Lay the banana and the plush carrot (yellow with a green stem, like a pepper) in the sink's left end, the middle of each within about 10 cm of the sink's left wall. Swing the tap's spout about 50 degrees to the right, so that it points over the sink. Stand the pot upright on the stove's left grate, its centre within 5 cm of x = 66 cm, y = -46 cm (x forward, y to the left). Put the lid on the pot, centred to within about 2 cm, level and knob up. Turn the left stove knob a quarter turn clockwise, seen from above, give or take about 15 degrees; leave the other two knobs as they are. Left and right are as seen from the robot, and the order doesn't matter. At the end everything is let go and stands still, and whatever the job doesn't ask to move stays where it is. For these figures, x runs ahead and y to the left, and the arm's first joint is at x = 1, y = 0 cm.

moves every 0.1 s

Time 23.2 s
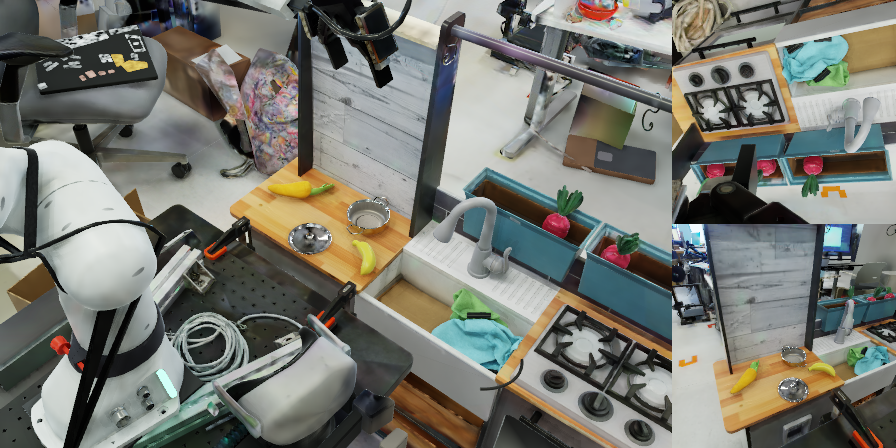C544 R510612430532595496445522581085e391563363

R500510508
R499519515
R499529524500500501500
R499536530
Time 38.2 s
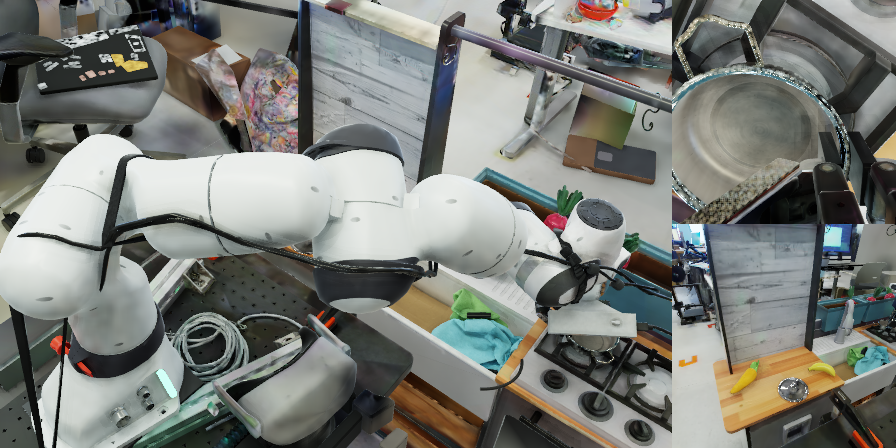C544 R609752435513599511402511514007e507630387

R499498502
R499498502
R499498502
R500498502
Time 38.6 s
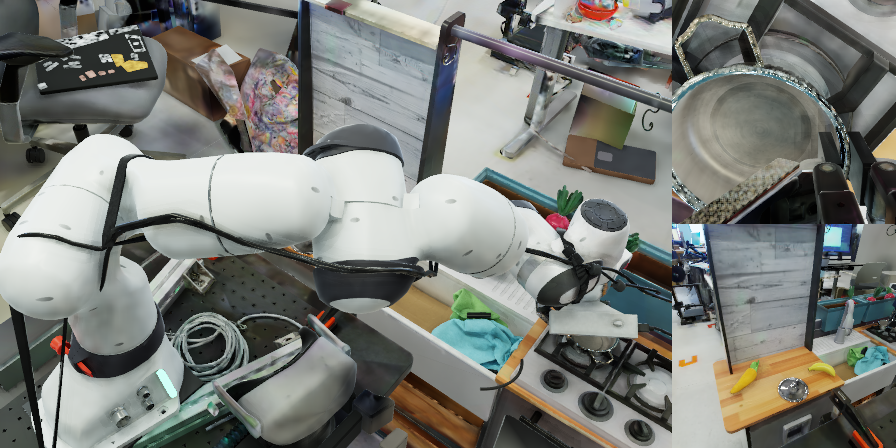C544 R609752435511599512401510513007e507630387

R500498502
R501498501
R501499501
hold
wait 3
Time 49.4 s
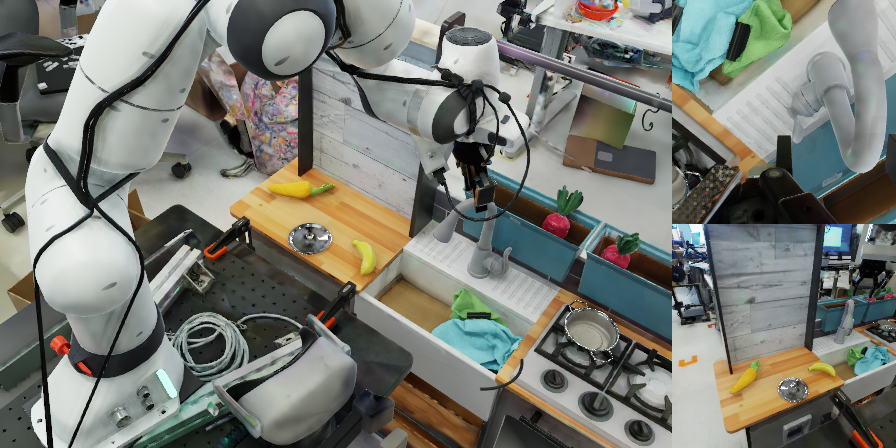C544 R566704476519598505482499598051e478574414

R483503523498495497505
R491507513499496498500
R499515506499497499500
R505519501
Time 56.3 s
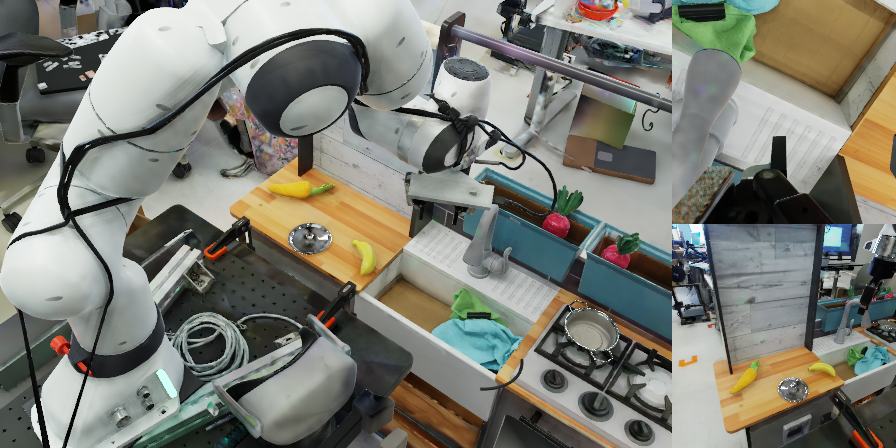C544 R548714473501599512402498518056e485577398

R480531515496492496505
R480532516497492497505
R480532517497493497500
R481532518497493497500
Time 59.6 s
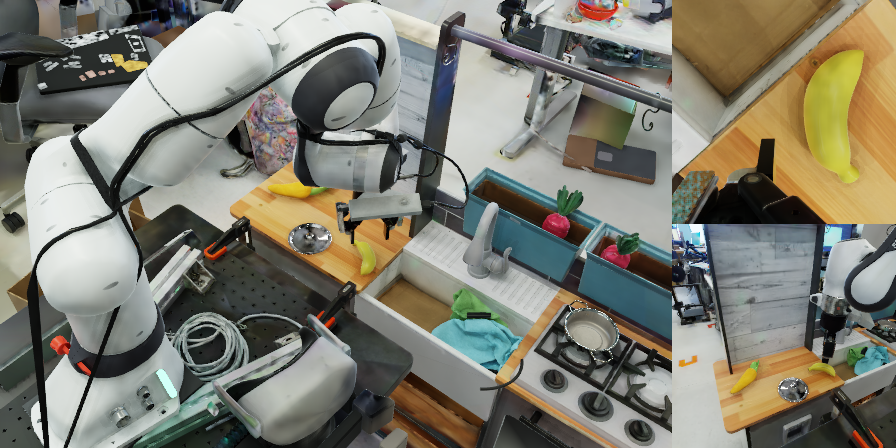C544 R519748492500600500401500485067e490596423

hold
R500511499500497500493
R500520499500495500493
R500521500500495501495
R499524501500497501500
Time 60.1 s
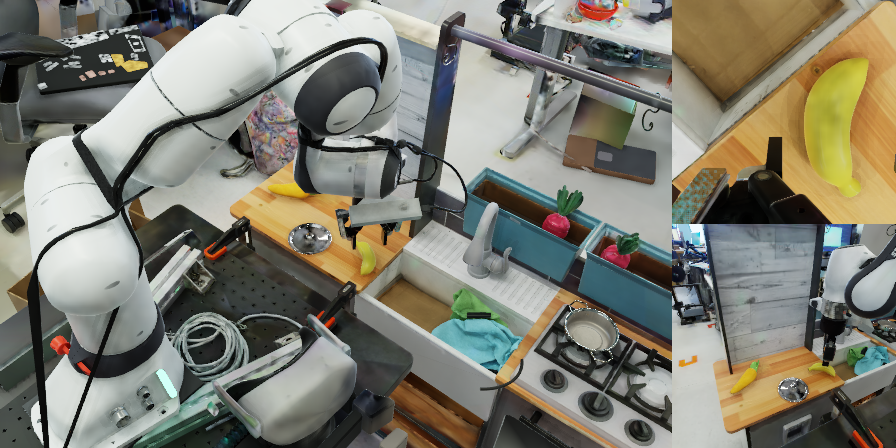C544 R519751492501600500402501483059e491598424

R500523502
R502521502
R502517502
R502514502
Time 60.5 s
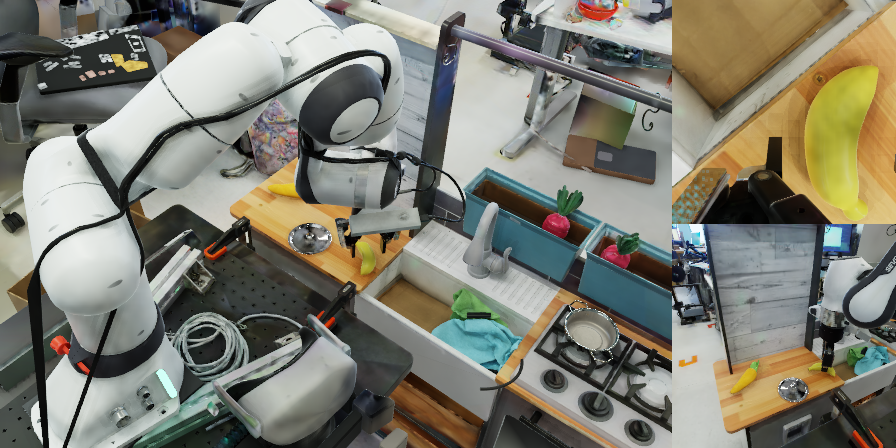C544 R518758492500600500402500482059e492603426

R501512502
R501511502
R501511501
R501511501
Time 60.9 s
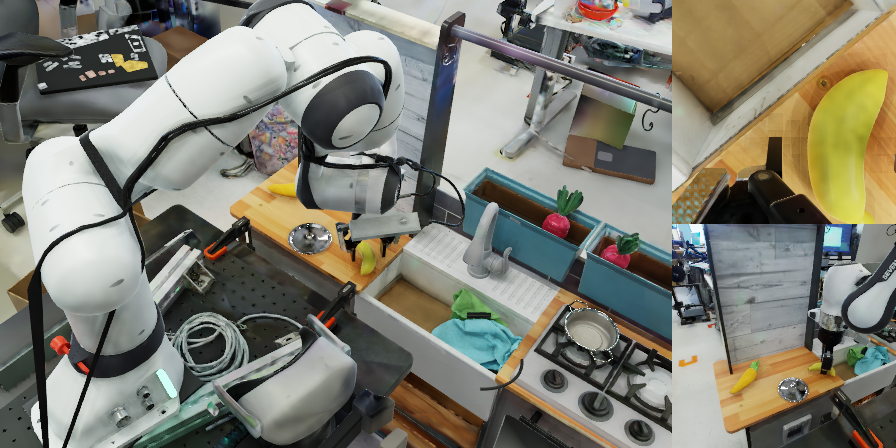C544 R518761492500600500402500481059e493606427

R501508501
R501505501
R501502501
hold
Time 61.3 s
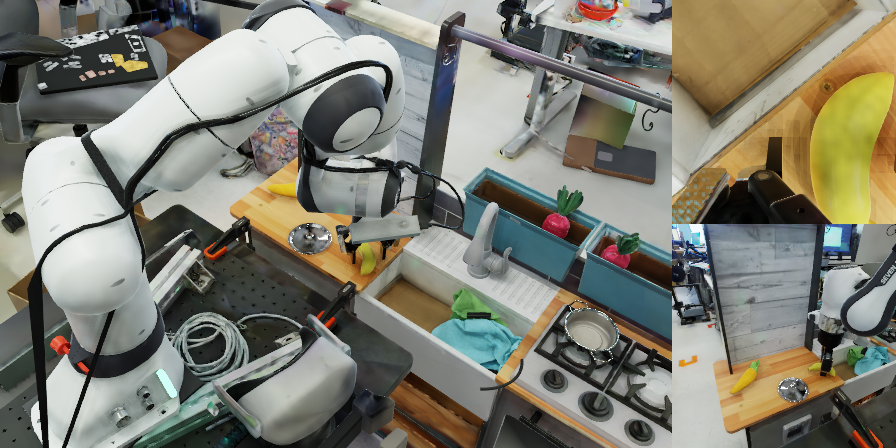C544 R519763492500600500402500481059e493607427

hold
R500500500500499500460
R499501500500499500460
R499501500500499500460
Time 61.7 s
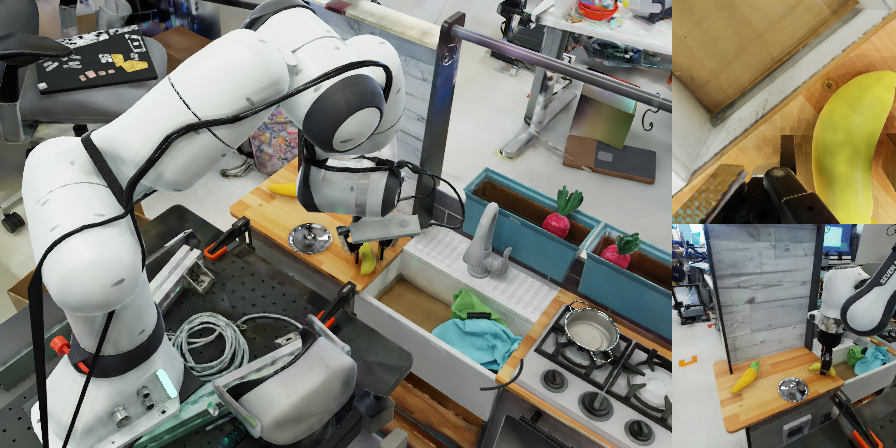C544 R519763492500600500402500481043e493607428

R499501500500499500460
R500500500500499500462
R500500499500499500471
R500500499500499500473
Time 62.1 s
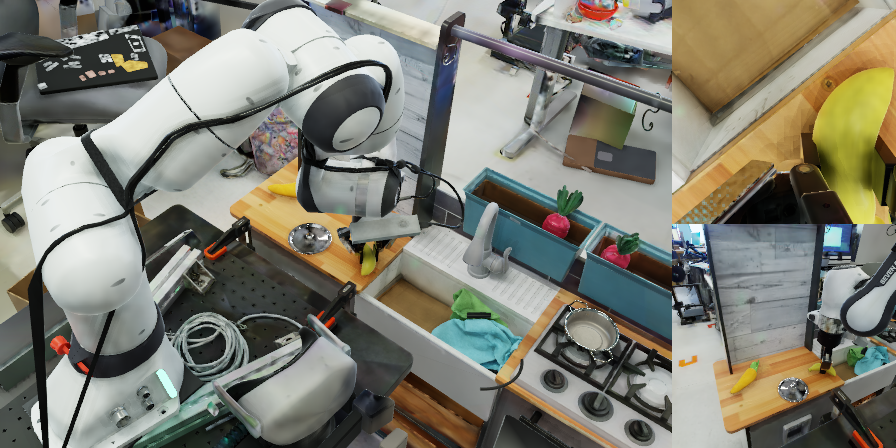C544 R519763492500600500402500481026e493607428

R500500499500499500474
R500495499501507501474
R500490499501516502490
R500485499502524503490
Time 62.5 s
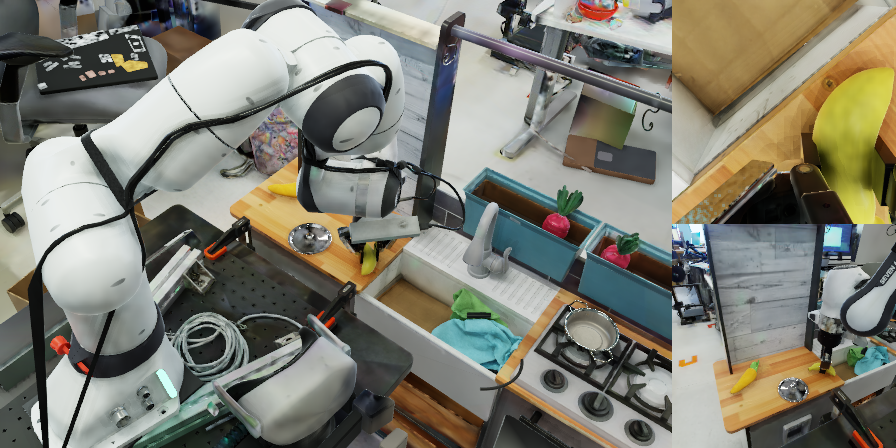C544 R519763492500600501401500486026e493607428

R499480499502528503490
R499477497502530503490
R498475494502530503490
R498476491502530504490
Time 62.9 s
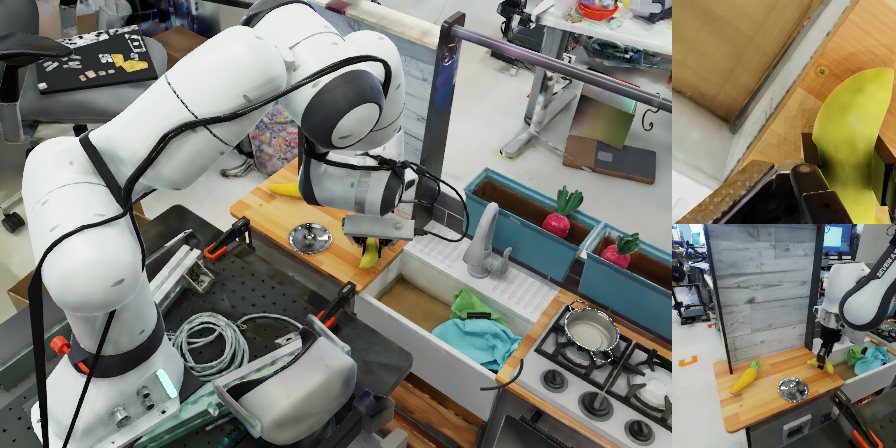C544 R521760494499600504400499509026e492606427

R498477489502531504490
R500479488501531504490
R500480487501531504490
R502482487501531504490
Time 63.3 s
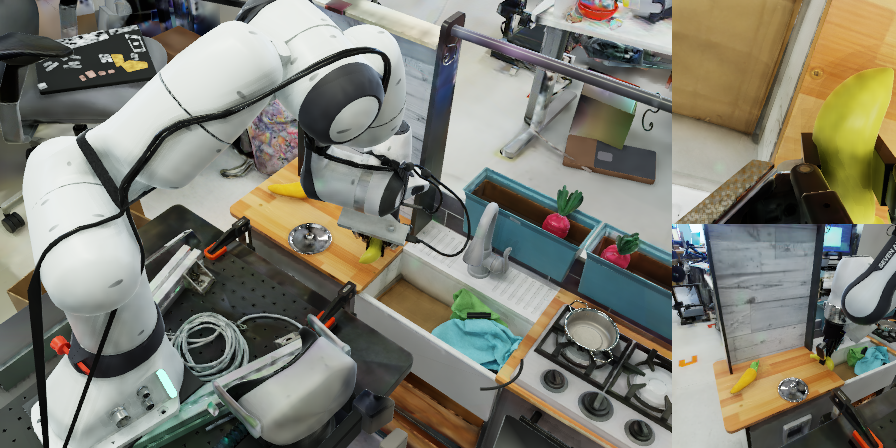C544 R523756492498600507408495539026e492602425

R502484487502531504490
R504486485502531504490
R505487484502531504490
R505488484501531505490
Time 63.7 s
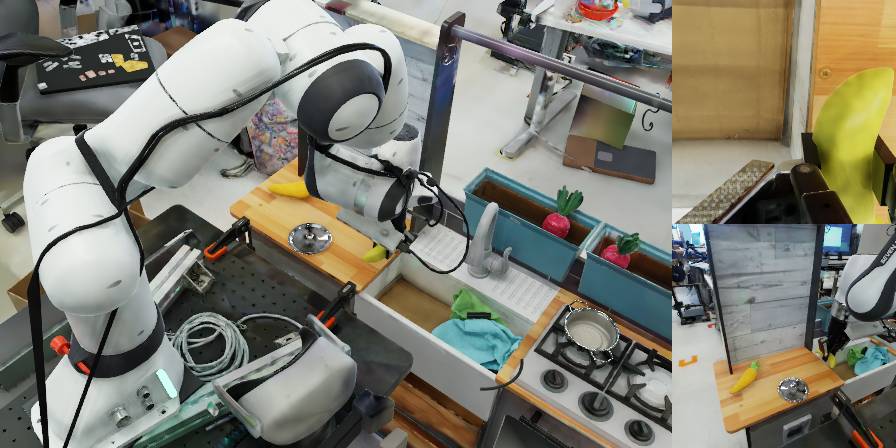C544 R527755490498599511422491562026e492601424

R506488485501531505490
R506488486502531505490
R506488486502530504490
R505490486502530504490
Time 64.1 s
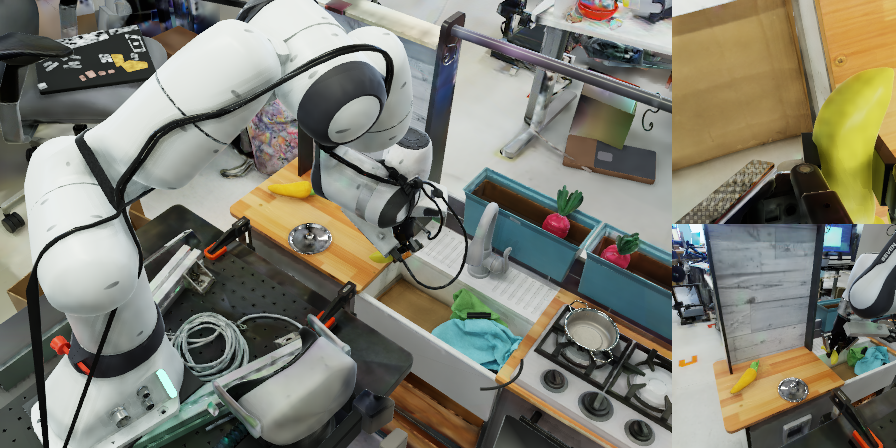C544 R532754487498599514443488581026e493600422

R504491486501531504490
R503492487502531505490
R502492488502531505490
R501493489502531505490
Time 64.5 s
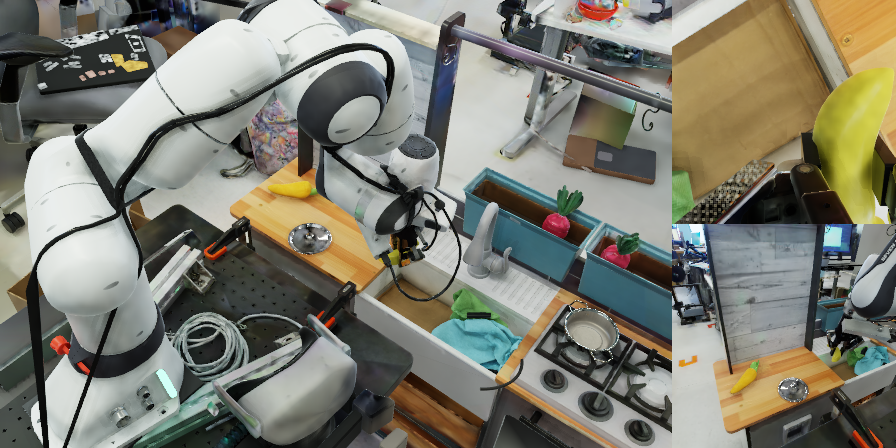C544 R536754484500599517467484593026e493600422

R501494489502531505490
R500496490501530505490
R500498491501530505490
R502507492501525504490
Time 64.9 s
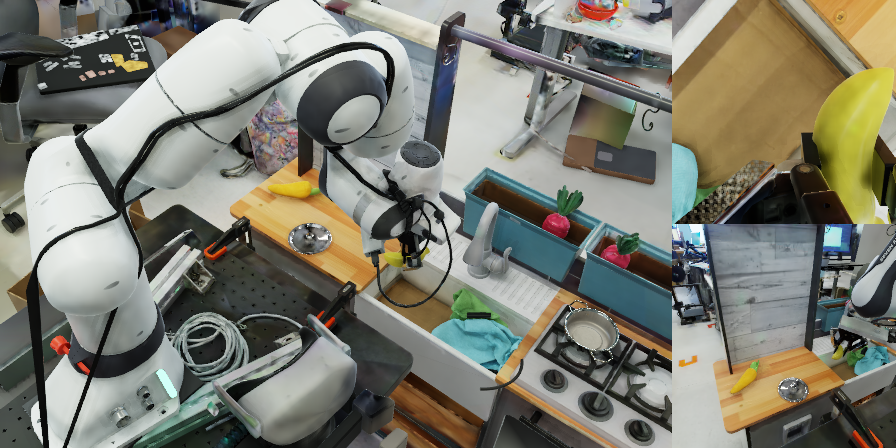C544 R539755481502598519494481598026e493601422

R505516493501519504490
R503530497501513503490
R503541501500509503490
R502549507500507503490
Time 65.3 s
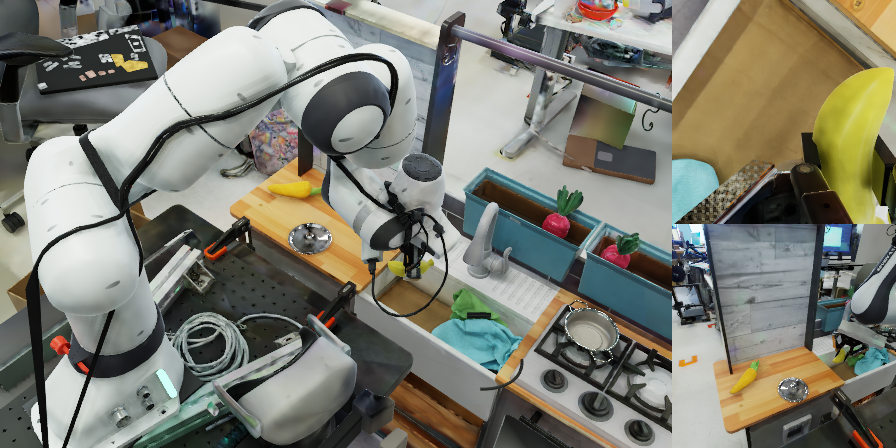C544 R541760479503598519503481598026e495604422

R501550510501506502490
R501539511501505502490
R501534511501505502490
R502528510500504502490
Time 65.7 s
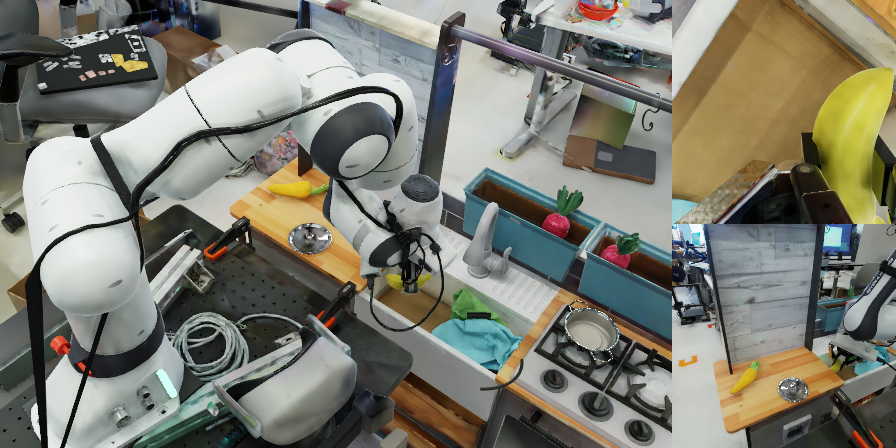C544 R541773481503598519504481598026e497617425

R503525509500504501490
R501522508500504501490
R500517506500504502490
R499514505500504502490
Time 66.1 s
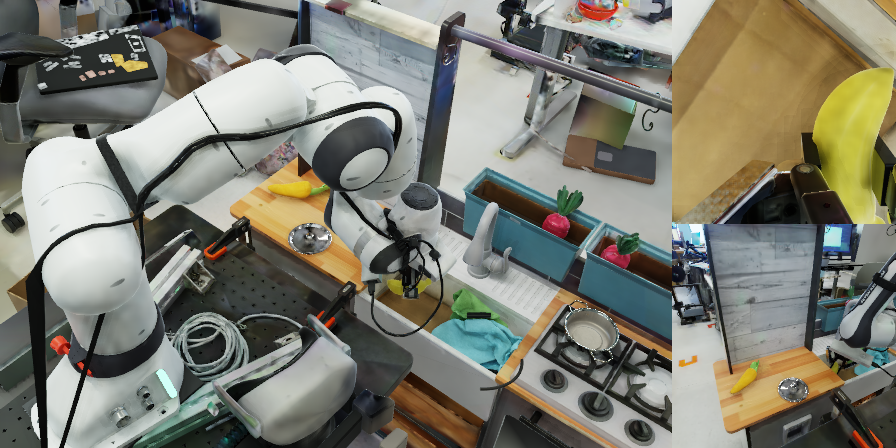C544 R541779482503598519504481598026e497623427

R500512504500504502490
R499512504500504502490
R499512504500504502490
R498512504500504502490
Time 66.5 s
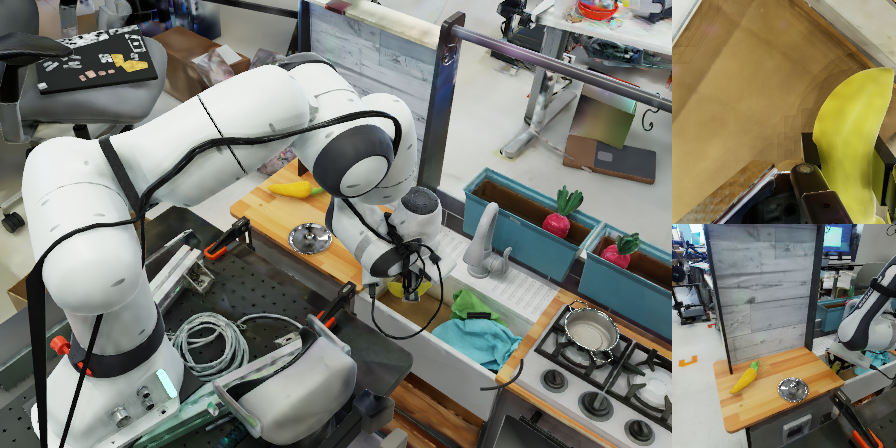C544 R542782483503598519504481598026e497626427

R498512504500504502490
R498509503500504502490
R498506503500504502490
R497504502500504502490
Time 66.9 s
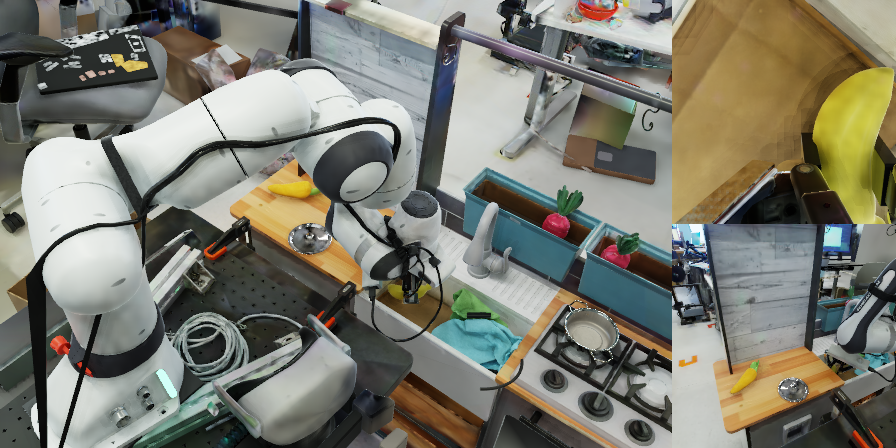C544 R542784483503598519505481598026e497628427

R497502502500504502490
R497501502500503502490
R497501501
R498500501
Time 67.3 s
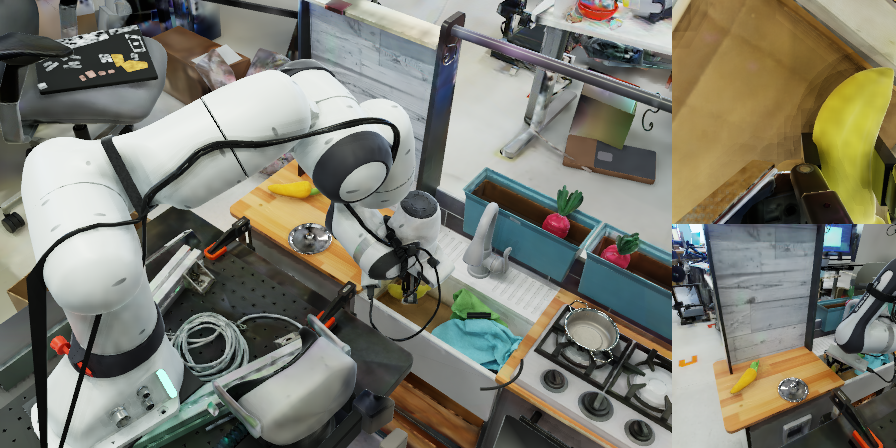C544 R542784484503598519507480598026e497629428

R498500500
hold
hold
hold
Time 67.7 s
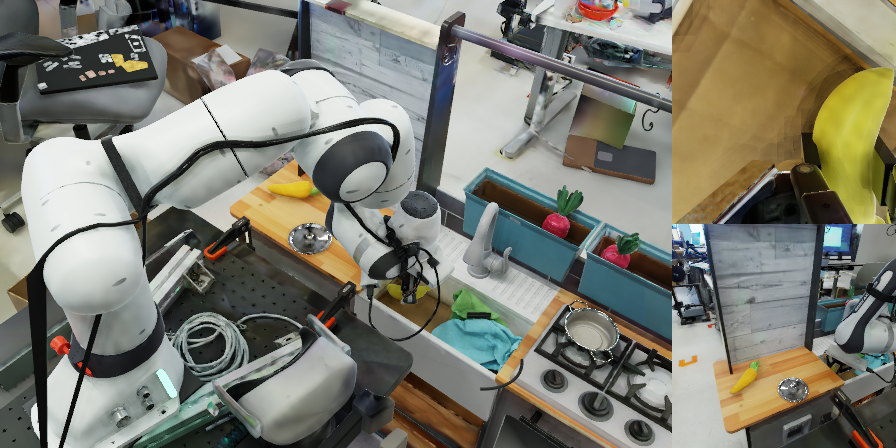C544 R542784484503598519508481598026e497629428

hold
hold
hold
hold
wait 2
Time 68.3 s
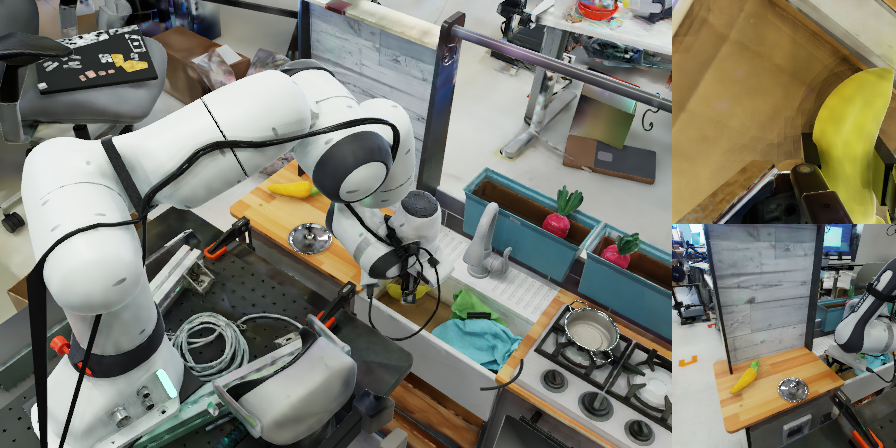C544 R541784484502598519508481598026e497629428

R500499500500500500518
R500499500500500500518
R500499500500500500518
R500499499500500500511
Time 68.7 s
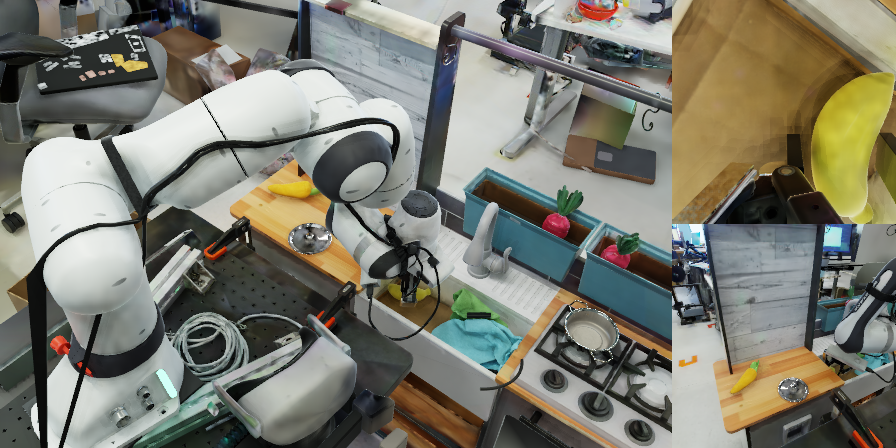C544 R541784484502598519508481598042e497628428

R500483499
R500467499
R500446498
R497430496
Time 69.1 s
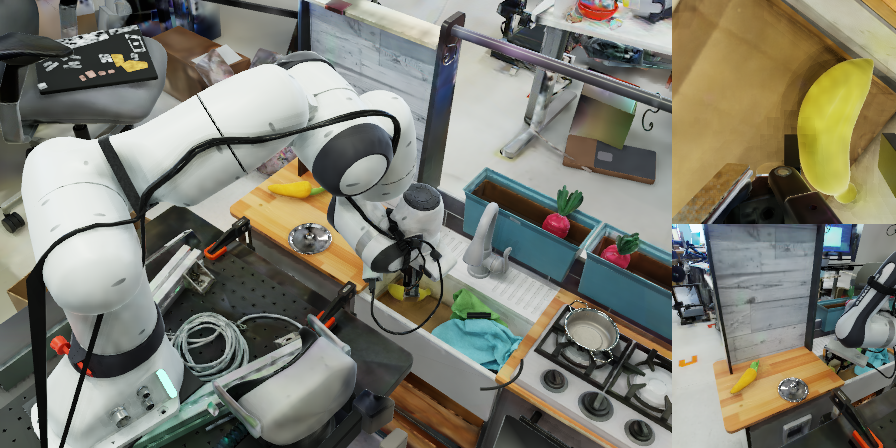C544 R543778485503598520508480598043e497623427

R495418496
R493412496
R483419497
R474427499
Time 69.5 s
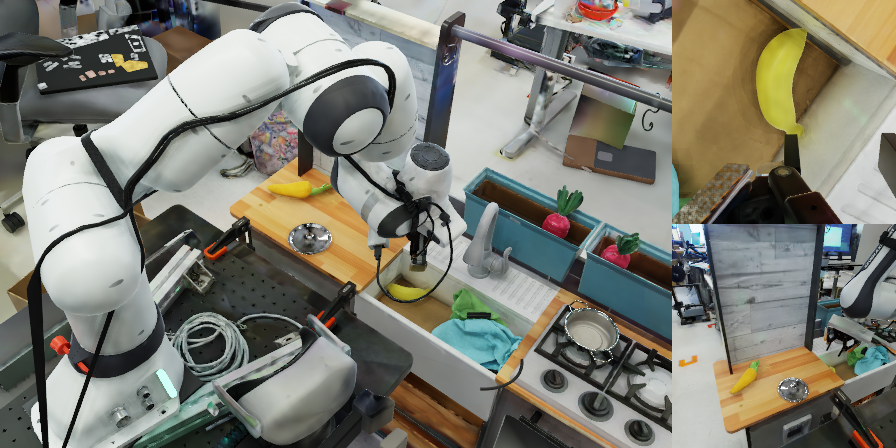C544 R544756488503598521508479597043e493606425

R464446505497500500500
R459461511496499498500
R455477517495499496505
R455488520494499495505
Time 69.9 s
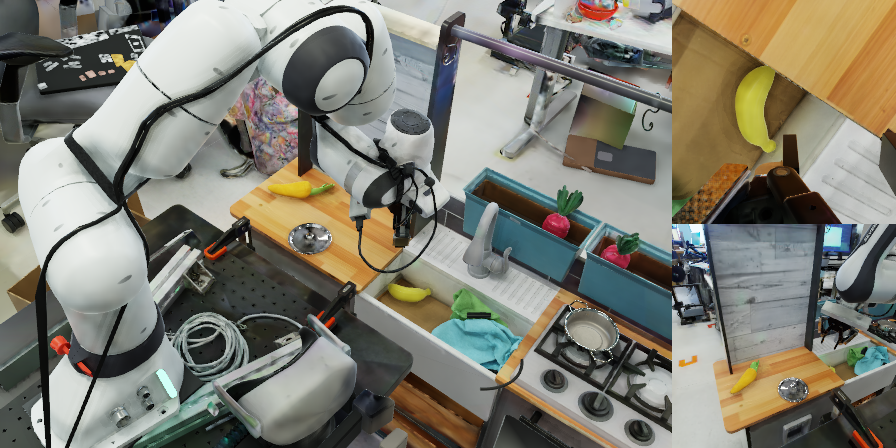C544 R534746494503598518506482598047e486594429

R459494522495499494506
R463496523496499494500
R467496523497500493500
R469496523497500493500
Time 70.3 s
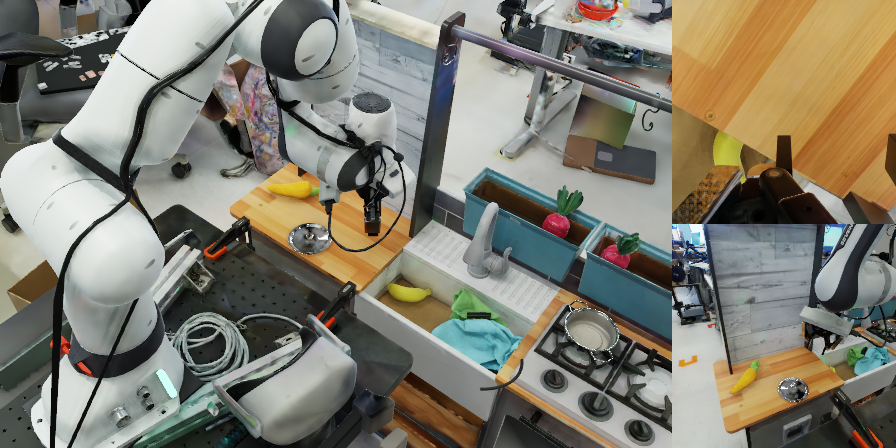C544 R521746503505599513504487599050e475593440

R470495524498500493500
R469495525498499493500
R469495526498499493506
R470496527498499493506
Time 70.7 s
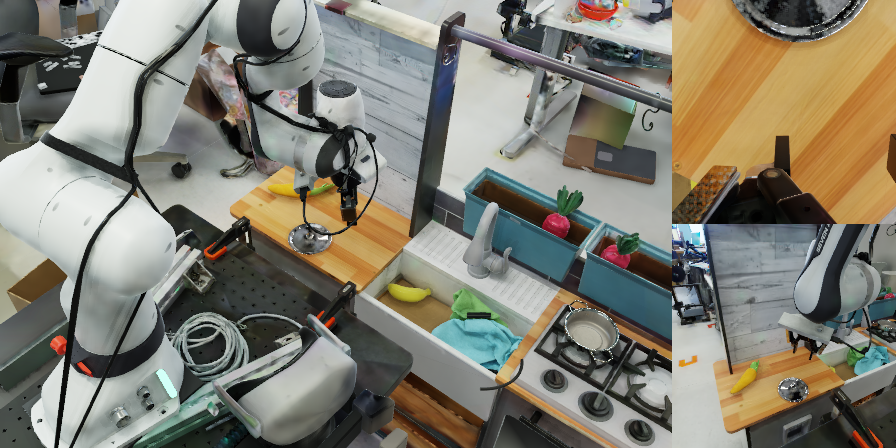C544 R509746511509599510502490599054e464593449

R470497528498499493507
R471498530498499493500
R471500531498499494500
R472502531497499494500
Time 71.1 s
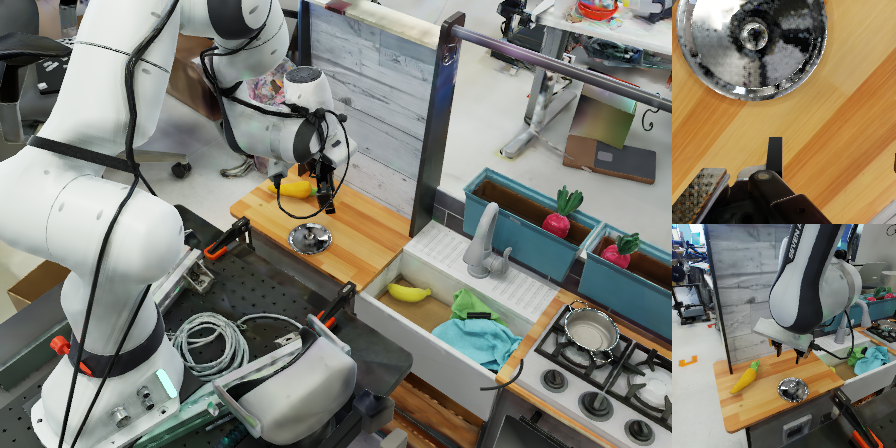C544 R498745520514599508500492600059e453593455

R473504532497499494500
R473505532497499494500
R473506533497499494506
R473506534497499494506
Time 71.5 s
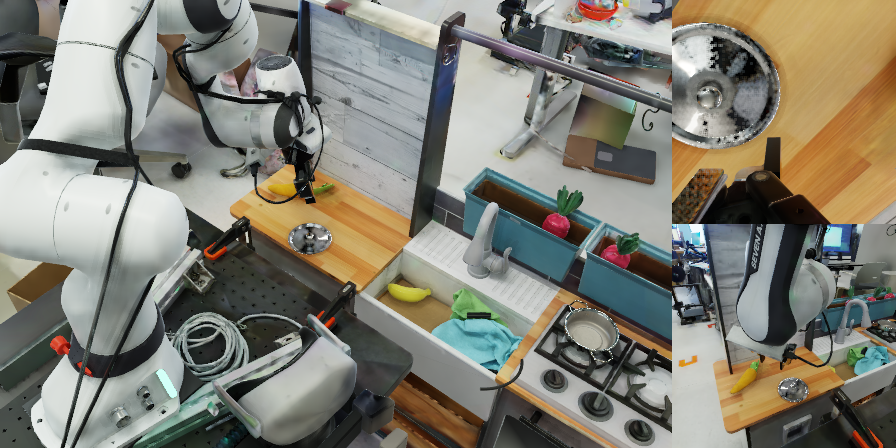C544 R487746529517598505499495600063e442596460

R473505535497499494507
R475505534498499494500
R484504526499499494500
R488504523499499495500
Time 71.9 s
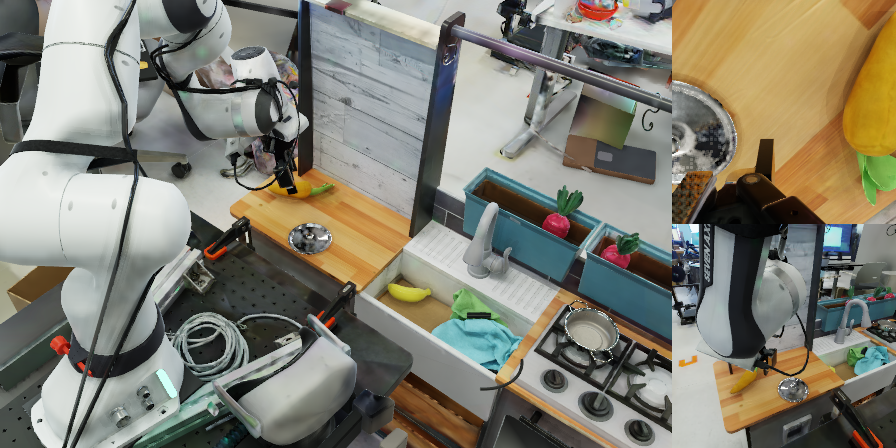C544 R478747536520598503498498600068e434599463

R491504520499499495500
R493503519499499496500
R493503518499499496500
R495503515499499496500
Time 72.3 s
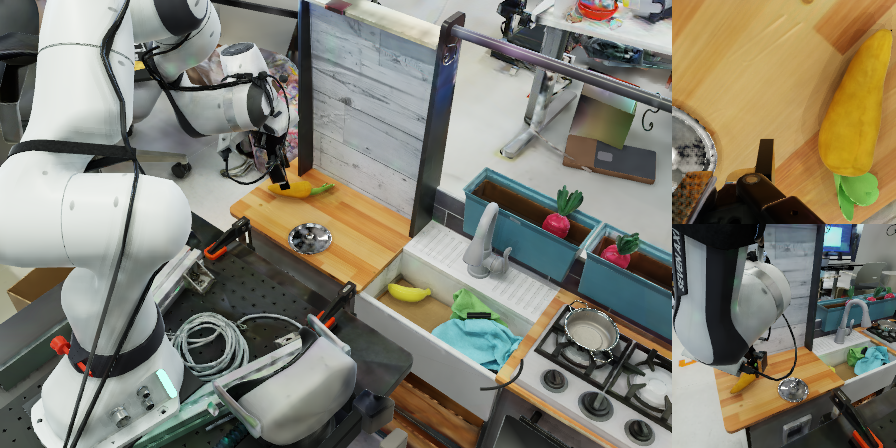C544 R473747541522598501497499600068e430602465

R497502513499499496500
R498502511499499496500
R498502511500499496500
R498502511500499496500
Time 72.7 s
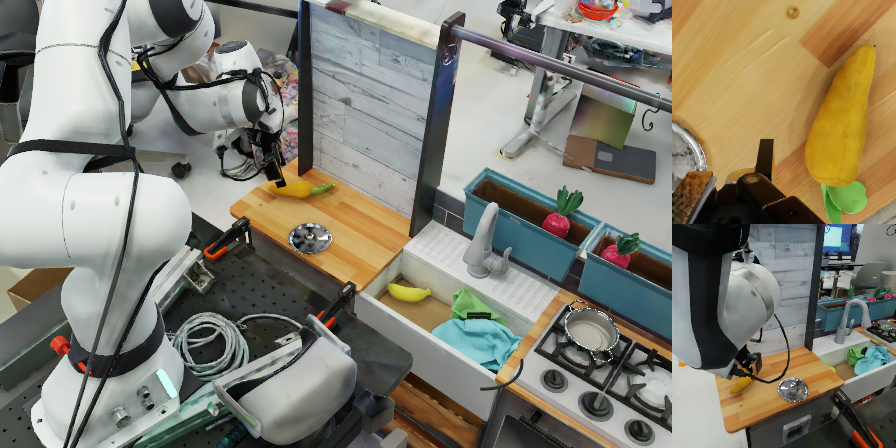C544 R471748544523597501497500600068e428603466

R497502511500499497500
R498501510500499497500
R501501508500499497500
R503501506500499497500
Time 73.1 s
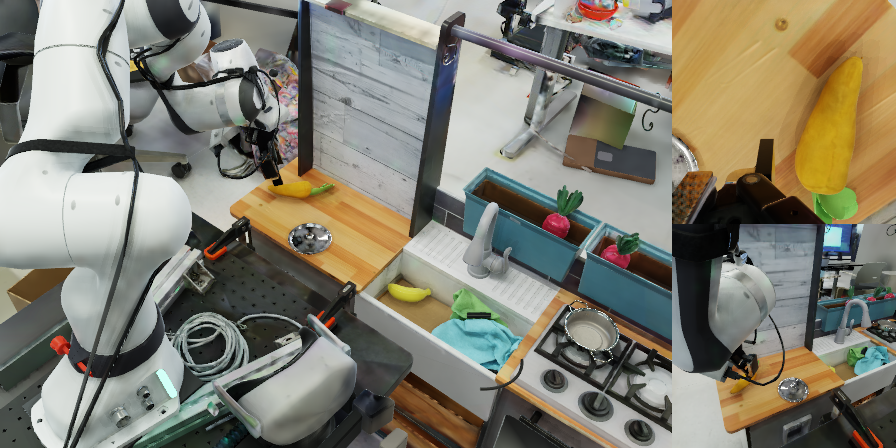C544 R469748545523597500497500600068e427604466

R504501504500499497500
R504500504500499497500
R504500504500499497500
R503500504
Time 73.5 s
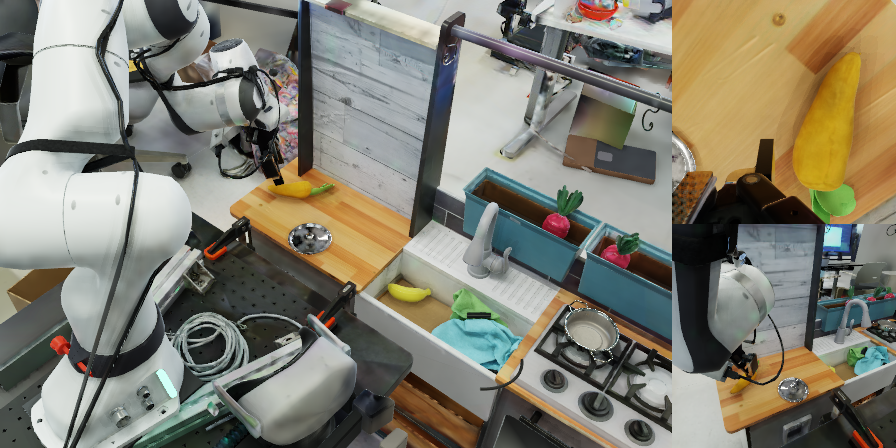C544 R470748546525597500496501600068e426605466

R502501503
R501501501
hold
hold
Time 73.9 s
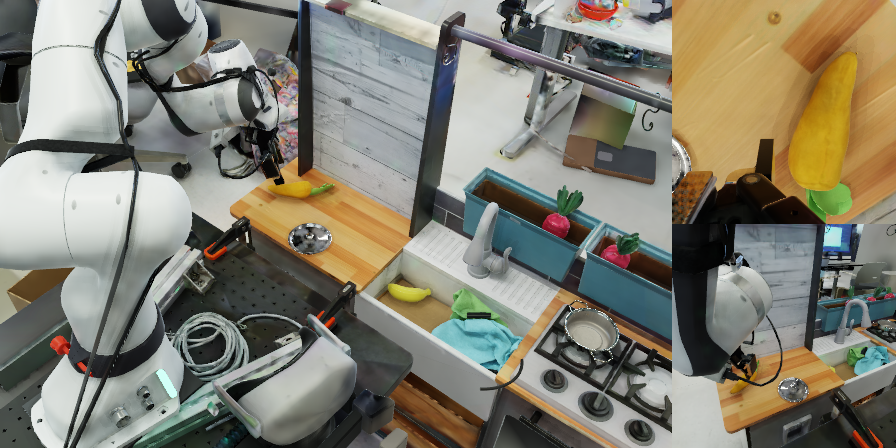C544 R470748546526597500496501600068e425606466

hold
hold
hold
hold
R503503499500494504500
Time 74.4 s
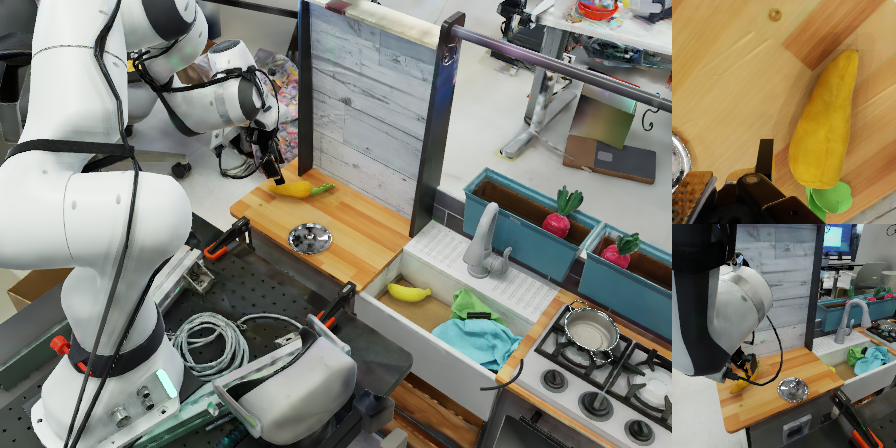C544 R471748546526596500495501600068e426606466

R507506498499487507500
R511513499499484509500
R513518500500484509500
R511521504502488507500
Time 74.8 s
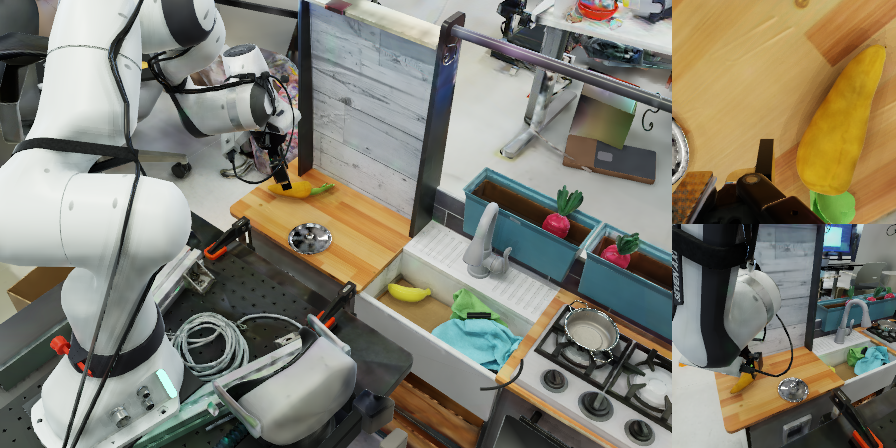C544 R474752544521598500485503599068e432607466

R506523506502492505500
R500523508502494503500
R497521509503495502500
R497518509503496502500
